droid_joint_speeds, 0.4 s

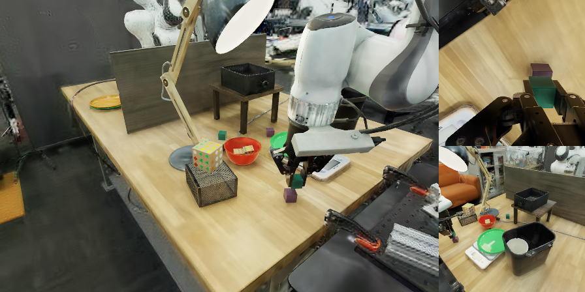R joints 10 10 3 -163 -57 175 102, 309 130 62, 8 -5 -100, 55 83 0, 26. Camera 29 567 434, 69 -53 -49, -61 -79 -2

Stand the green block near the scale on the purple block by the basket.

[0.08, 0.09, -0.09, 0.05, -0.13, 0.03, 0.13, 1.00]
